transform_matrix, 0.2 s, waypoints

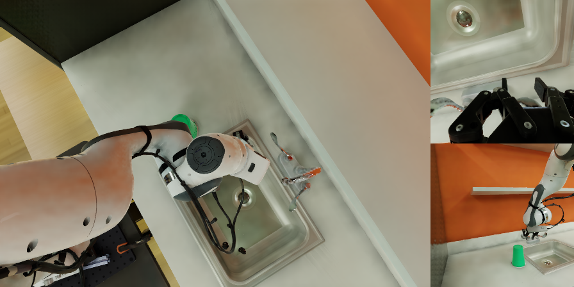R 642 -56 206, 37 -12 -92, 28 96 -2, 49. Camera 510 -63 965, 7 12 -99, 86 -51 0
matrix: -0.887 0.282 0.366 0.642 0.254 0.959 -0.124 -0.056 -0.386 -0.017 -0.922 0.206; gripper: 0.049

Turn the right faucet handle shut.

matrix: -0.927 0.122 0.355 0.609 0.115 0.992 -0.041 -0.092 -0.357 0.003 -0.934 0.216; gripper: 0.050
